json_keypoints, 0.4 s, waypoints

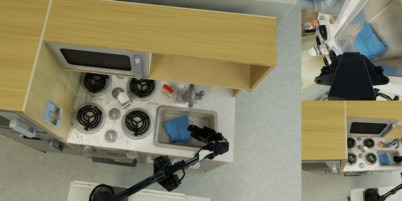R 325 -283 51, 38 68 -63, -36 -52 -78, 30. Camera 53 -149 1249, 30 4 -95, 14 -99 0
{"arm": {"points": [279.8, -364.5, 126.2, 334.0, -270.0, 70.2, 316.2, -295.6, 31.6]}}

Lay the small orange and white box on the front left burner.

{"arm": {"points": [282.9, -363.0, 127.2, 337.1, -268.0, 71.8, 319.2, -294.1, 32.5]}}
